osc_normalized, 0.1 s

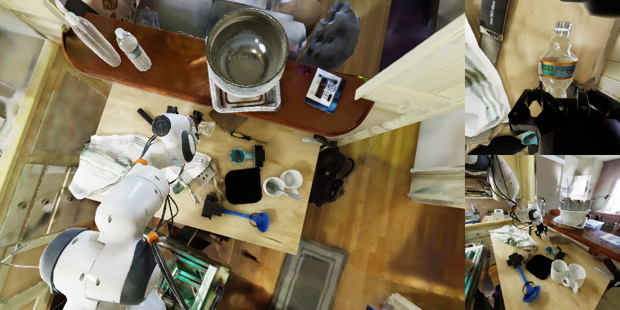R 644 103 27, 29 -10 -95, 95 11 28, 67. Camera 486 -137 989, 10 5 -99, 42 -91 0

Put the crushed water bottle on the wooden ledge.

[-0.019, 0.002, 0.030, 0.000, 0.000, 0.000, 0.40]
